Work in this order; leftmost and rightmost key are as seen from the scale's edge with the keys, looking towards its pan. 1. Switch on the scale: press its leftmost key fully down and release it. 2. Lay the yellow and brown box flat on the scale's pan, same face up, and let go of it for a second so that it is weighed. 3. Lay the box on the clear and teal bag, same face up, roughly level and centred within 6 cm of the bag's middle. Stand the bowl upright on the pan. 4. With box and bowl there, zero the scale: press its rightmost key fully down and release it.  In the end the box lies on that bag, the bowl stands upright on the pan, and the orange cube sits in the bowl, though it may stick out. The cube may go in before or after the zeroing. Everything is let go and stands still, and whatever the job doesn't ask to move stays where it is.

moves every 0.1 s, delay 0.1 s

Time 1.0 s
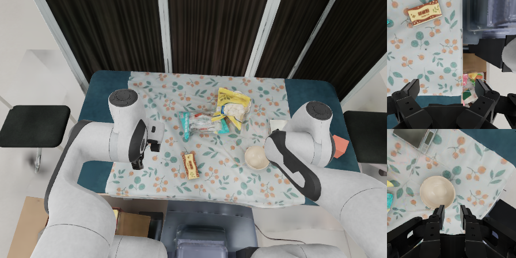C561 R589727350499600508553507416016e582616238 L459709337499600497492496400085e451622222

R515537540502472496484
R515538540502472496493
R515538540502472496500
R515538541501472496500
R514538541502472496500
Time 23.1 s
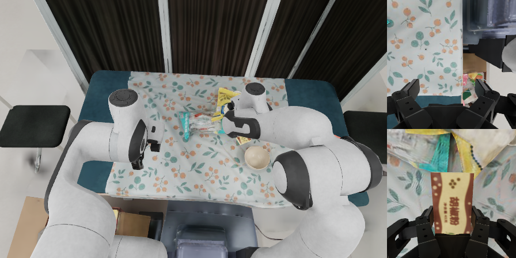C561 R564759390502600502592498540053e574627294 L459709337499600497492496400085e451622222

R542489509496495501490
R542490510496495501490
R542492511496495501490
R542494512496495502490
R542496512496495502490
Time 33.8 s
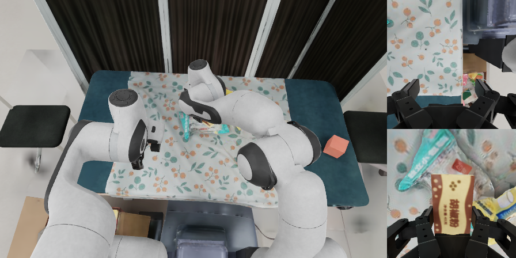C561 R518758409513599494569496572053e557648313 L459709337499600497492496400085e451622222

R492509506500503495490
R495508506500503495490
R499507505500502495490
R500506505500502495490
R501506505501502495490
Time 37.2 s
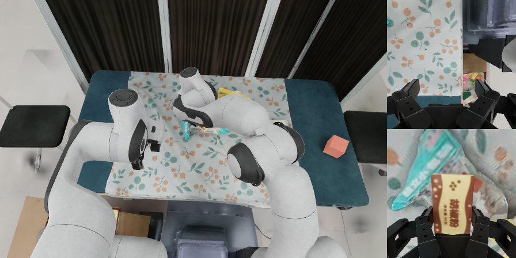C561 R514770410517598493570493571053e553658318 L459709337499600497492496400085e451622222

R498503504
R498501504
R498501503501500500524
R499501503501500500524
R499501502500500500524
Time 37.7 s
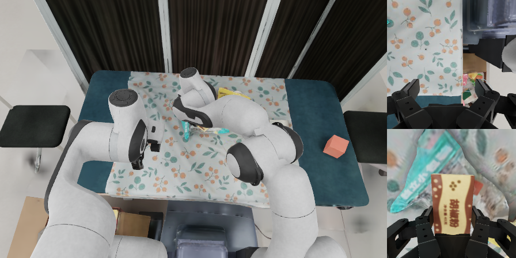C561 R514770411517598493571493571060e553659318 L459709337499600497492496400085e451622222

R499501501500500500517
R497479501500502502508
R494458501500504503500
R499438497500505504467
R503425490499506506467
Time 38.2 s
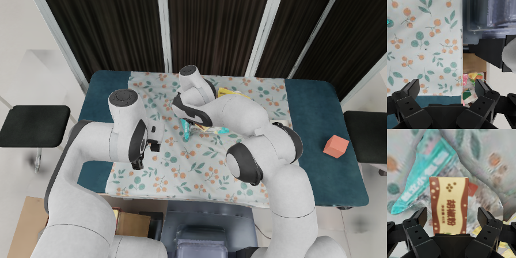C561 R513764414516598495572492569073e554656317 L459709337499600497492496400085e451622222

R514432481498506507471
R524444474498506508481
R535465467497506508490
R541480461497506507500
R542491459497505508500
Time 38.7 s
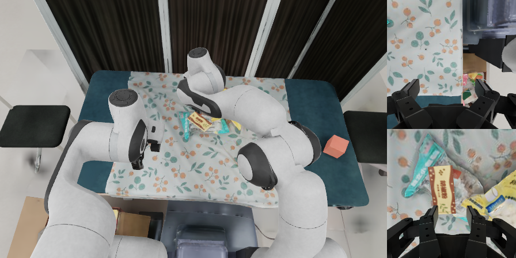C561 R521745411511599493579496562044e560645311 L459709337499600497492496400085e451622222

R541497460499504508500
R540500460500504509500
R540501460500504509500
R540502460500503509500
R540502461501503509500
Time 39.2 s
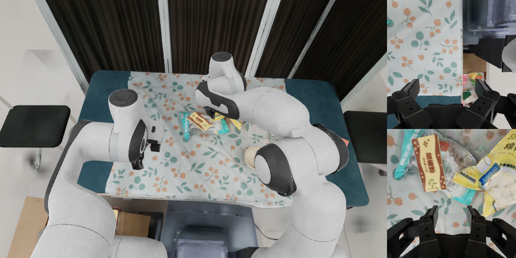C561 R537745403504600491584502555044e568635304 L459709337499600497492496400085e451622222

R539502461501504509500
R539502461501504508500
R539502462501504508500
R539502462501504508500
R540503463502504508500
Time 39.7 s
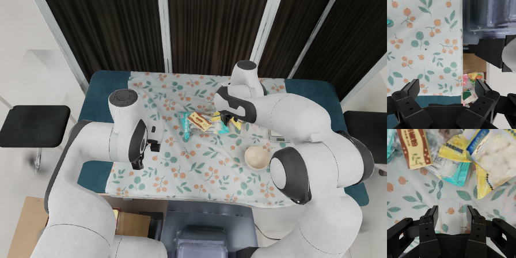C561 R552747394496599490587509549044e574629297 L459709337499600497492496400085e451622222

R540503463502504507500
R541503464502504507500
R541503464502505507500
R541504464502505507500
R541504465502505507500
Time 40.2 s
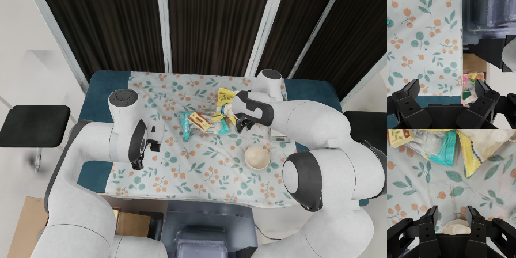C561 R567750386488599489589515542044e579625291 L459709337499600497492496400085e451622222

R540505465501505507500
R540505465502505506500
R539506466502505506500
R538506466502505506500
R526504472502503505500
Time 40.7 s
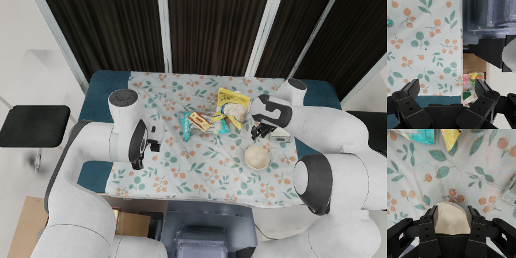C561 R582752377481597489591522535044e583623287 L459709337499600497492496400085e451622222

R523505474503501503500
R519506475503500502500
R517506476503500502500
R514505478503500502500
R511507480503500501500
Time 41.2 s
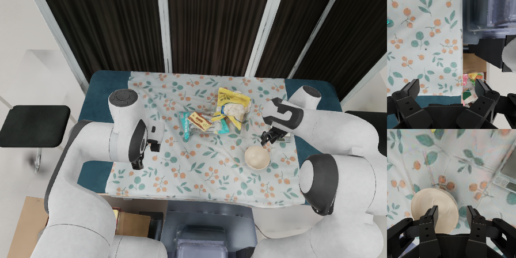C561 R591754372479597488591524533044e585623285 L459709337499600497492496400085e451622222

R507508482503499501500
R504509483504499501500
R504509484503499501500
R504510484503500501500
R505510485503500501500
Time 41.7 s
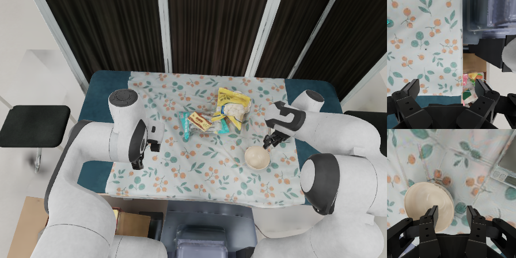C561 R593757370479597489591524533044e586623285 L459709337499600497492496400085e451622222

R505511486503500501500
R504510487503500502500
R502508488503500502500
R501507490503500502500
R501506491
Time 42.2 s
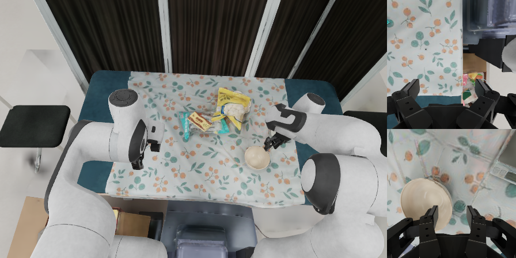C561 R594758368479597489591524533044e586623285 L459709337499600497492496400085e451622222

R501506491
R501506491
R501504491
R500502493
R499498496
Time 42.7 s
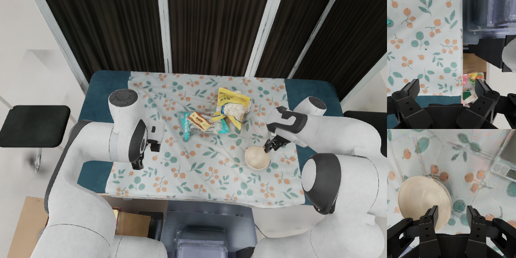C561 R594761367477597491591524534044e586623285 L459709337499600497492496400085e451622222

R498496498
R498495500
R498496500
R499497500
hold
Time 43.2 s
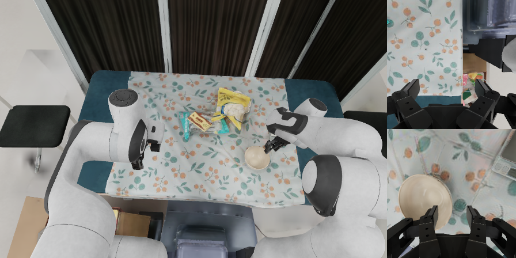C561 R594759366478597492591524534044e586622284 L459709337499600497492496400085e451622222

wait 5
R497509501
R495516502
R495518503
R496521504
R497521505
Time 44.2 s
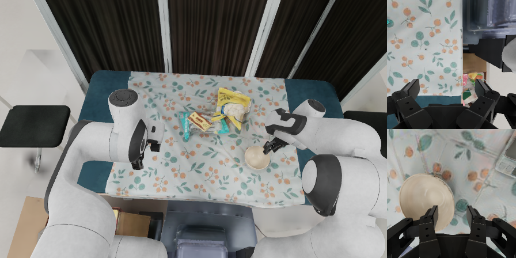C561 R593762366477597491591524534044e586623285 L459709337499600497492496400085e451622222

R498519505
R498518505
R498516504
R498515504
R498513504
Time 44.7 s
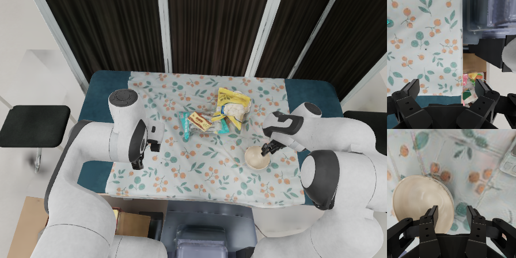C561 R592767365477597491591525534044e587624288 L459709337499600497492496400085e451622222

R499510503
R499507502
R499505501
R500504501
R500504500501499499460
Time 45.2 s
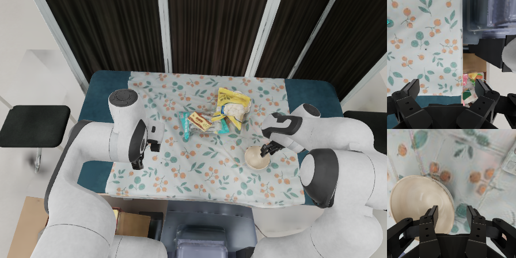C561 R591768365477597491591525533044e587625289 L459709337499600497492496400085e451622222

R500503500501499499460
R500503500501499499460
R500502501501499499469
R500502502501499499478
R500502502501499499487
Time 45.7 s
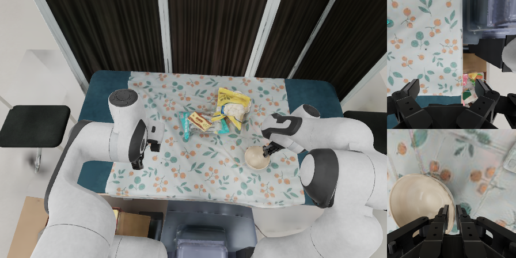C561 R591768365477597491591525533006e587625289 L459709337499600497492496400085e451622222

R500502502501499499494
R500502502501499499494
R500501501500499500494
hold
hold
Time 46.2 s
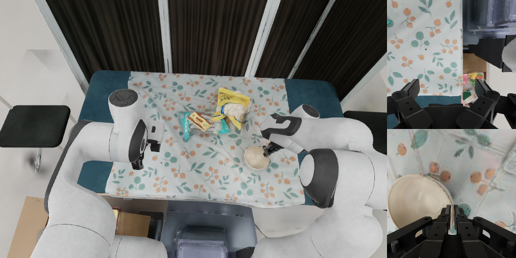C561 R591768365478597491591524534006e587625289 L459709337499600497492496400085e451622222

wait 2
R505489505500504500494
R509476509500507499494
R517472519500510499494
R522470526499513500494
R526474530498513500494
R528479531497514501494
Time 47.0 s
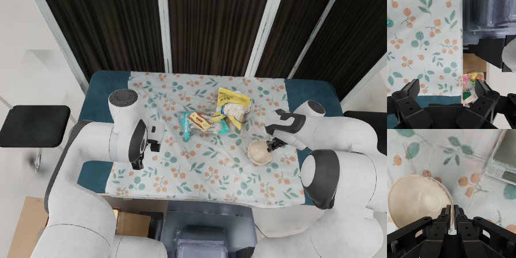C561 R597762371478598496594522526006e588625288 L459709337499600497492496400085e451622222

R529485532497514501494
R530490533496514501494
R530494535496513502494
R530496536496513502494
R531496537496514502494
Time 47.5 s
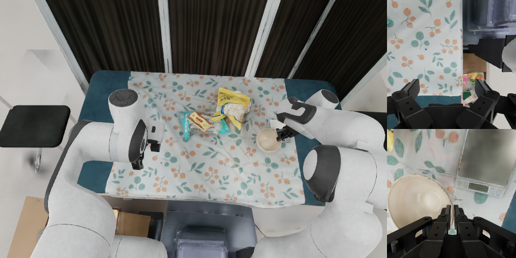C561 R608758382478598500597522512006e591627292 L459709337499600497492496400085e451622222

R531496538496514502494
R531496538496514502494
R530497538496514503494
R521497528497510503494
R519499526497507503494
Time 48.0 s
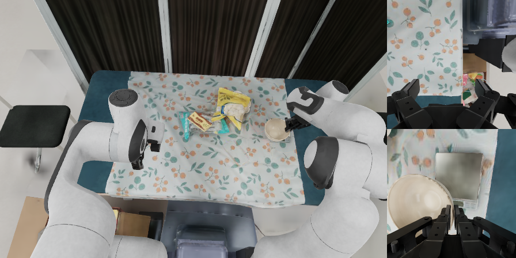C561 R620757394478598502598522499006e595633299 L459709337499600497492496400085e451622222

R517499524497505503494
R516498523497504503494
R513497520497503502494
R511501516497503502494
R509503512497503502494
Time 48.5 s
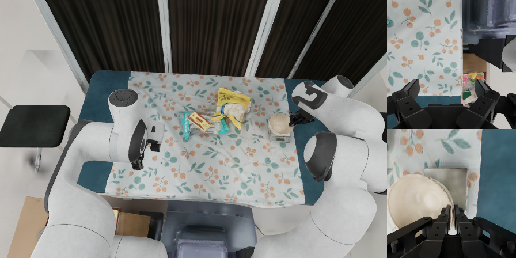C561 R625758400478597503597522497006e598637303 L459709337499600497492496400085e451622222

R508504510497503502494
R507504508497503502494
R507503508497502502494
R507502508497502502494
R507502508497502502494
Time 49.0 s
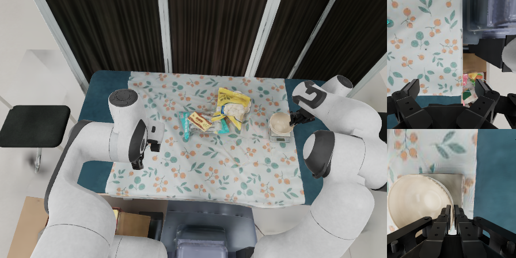C561 R627762402478597503597522496006e599640306 L459709337499600497492496400085e451622222

R506500507497502502494
R505498505497502502494
R504496503498502502494
R503495502498502502494
R503494502498502502494
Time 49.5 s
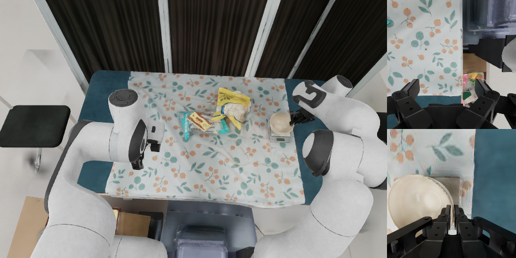C561 R628763403477597502597523496006e600642307 L459709337499600497492496400085e451622222

R502495502498502502494
R501497502
hold
R498501501
R498501501
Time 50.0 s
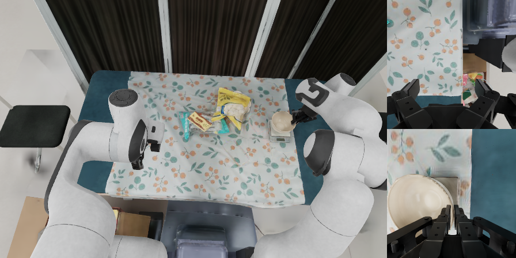C561 R629761404476597501597524494006e601643308 L459709337499600497492496400085e451622222

hold
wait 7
R500502500
R500505502
R500507502
R500509503
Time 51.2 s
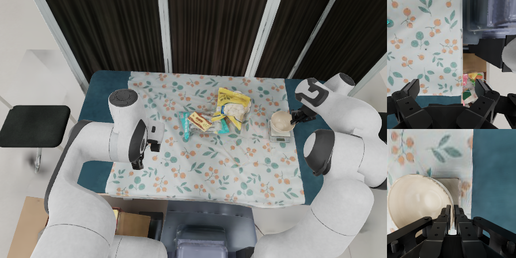C561 R628762404475597501597525494006e601643308 L459709337499600497492496400085e451622222

R500508503
R501506503
R502504503
R502503503
R502503503501500499522
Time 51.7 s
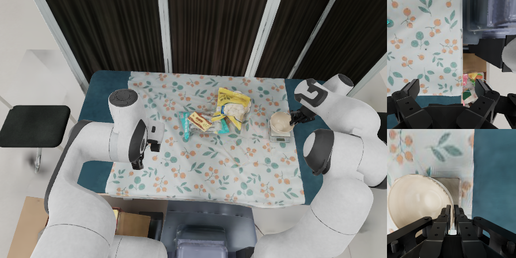C561 R628763404475597500597525494006e601644309 L459709337499600497492496400085e451622222

R501502503501500499522
R501502503501500499521
R501502502501500499512
R505482500502500497500
R510461498504501494500
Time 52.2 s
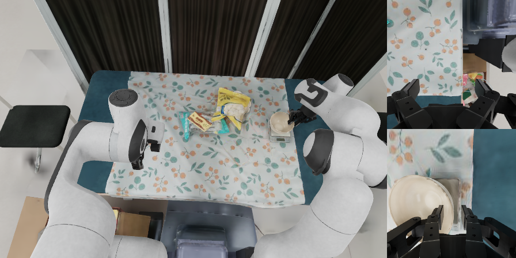C561 R628763405476597501597524494028e601643307 L459709337499600497492496400085e451622222

R507449487505501493500
R502443474506501492500
R496449460505501492472
R491457450505502491472
R487478446505502491475
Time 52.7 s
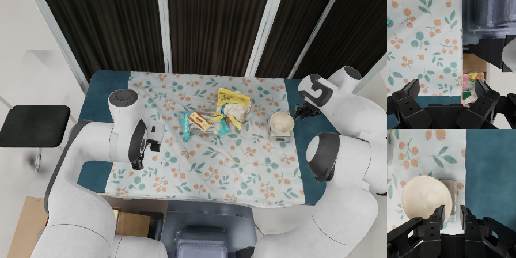C561 R631747402485599507599516495015e598635300 L459709337499600497492496400085e451622222

R485495445505502491485
R487516451505501492494
R490530458505501492500
R494539467505502492500
R496542474505502491500
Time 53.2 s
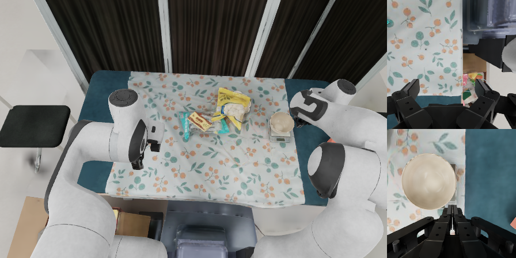C561 R627751391495599514600506495001e593627292 L459709337499600497492496400085e451622222

R497540480503502493499
R498537485502501496499
R500531488
R502521491
R502517492
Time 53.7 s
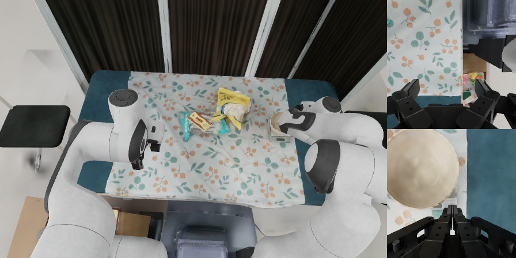C561 R626764388500599516600501495001e593630295 L459709337499600497492496400085e451622222

R501514493
R501514493
R501513493
R500513493
R500513494
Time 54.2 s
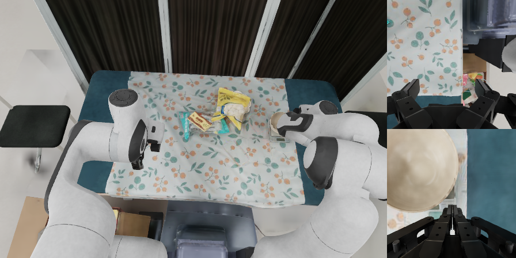C561 R627769388501599516600500494001e594632298 L459709337499600497492496400085e451622222

R500512494
R500511494
R501508495
R501505495
R501503495
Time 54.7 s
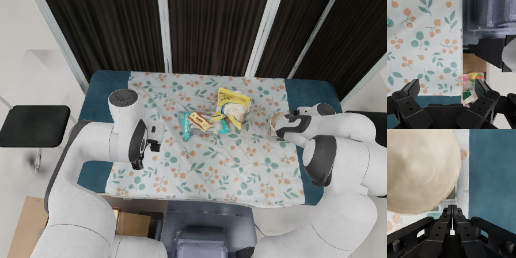C561 R626772387501599516600500494001e595633299 L459709337499600497492496400085e451622222

R501501495
R501501495
R501501495
R501501495
R500502495
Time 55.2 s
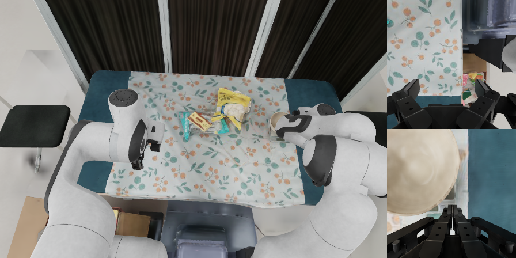C561 R627772387501599517600500494001e595633300 L459709337499600497492496400085e451622222

R499501496
R499500497
R499499499
hold
R500498500
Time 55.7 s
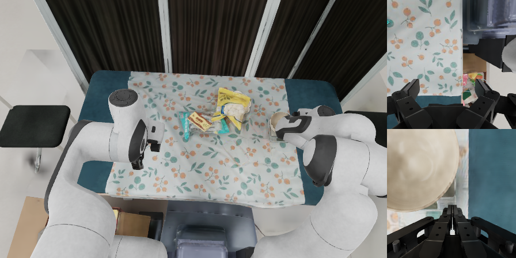C561 R627773386501598517600500494001e595633299 L459709337499600497492496400085e451622222

R500498500
R500498500
R500498500
R500498500
R500498500
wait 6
R500503500
R501505501
R501506500
R500506499
R500506500
R500506500
R500505501
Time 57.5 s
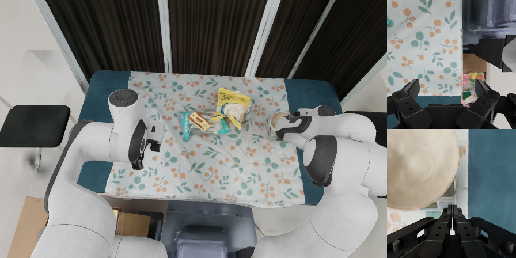C561 R627773386501599517600500494001e595633299 L459709337499600497492496400085e451622222

R501505502
R501505502
R501505502
R501504502
R501504502
R501502503
R501501503
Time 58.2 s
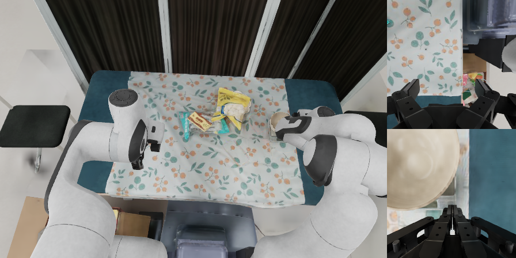C561 R626774385501599517600500494001e595633300 L459709337499600497492496400085e451622222

R501500503
R501499503
R501499503
hold
hold
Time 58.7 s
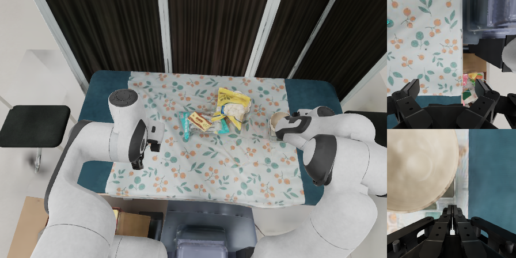C561 R627774386501598517600500494001e595634300 L459709337499600497492496400085e451622222

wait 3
R499503499
R499506500
R500506500
R500507499
R500508498
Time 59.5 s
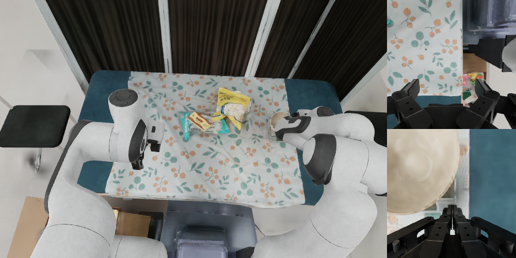C561 R627775386500599517600501494001e595634301 L459709337499600497492496400085e451622222

R500509498
R500509498
R500509498
R500509498
R500509498
R500509498
R500509498
R500509498
R500509498
R500486498
R500464498
R503442497498505500499
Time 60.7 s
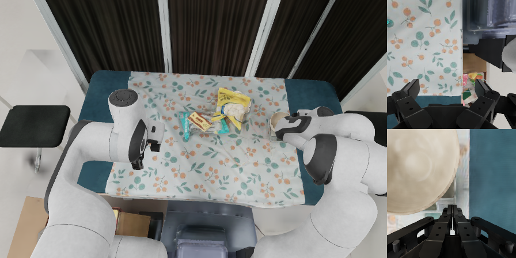C561 R627774387500598518600501494001e595633299 L459709337499600497492496400085e451622222

R506424494496509501499
R517422489494513501540
R526428485494514501540
R535449481493515501540
R540468480492516501540
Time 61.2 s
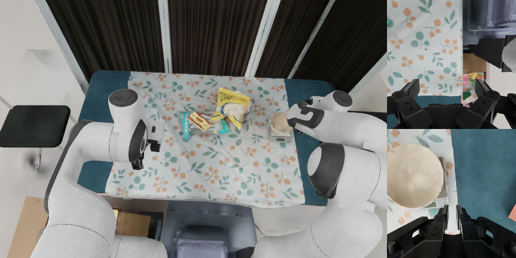C561 R634750387500599516598503483022e593626290 L459709337499600497492496400085e451622222

R544486481491517501540
R545496482491517501540
R546503485491517501540
R547507487491516501536
R547511489491516500528
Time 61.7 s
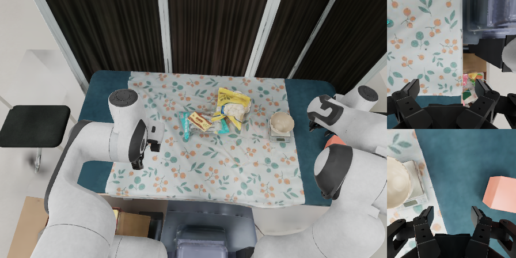C561 R650747382499600510593504464066e596627289 L459709337499600497492496400085e451622222

R547512490491517500519
R547513490491517500510
R547513491491517500500
R534509493492512500500
R530509494494508500500
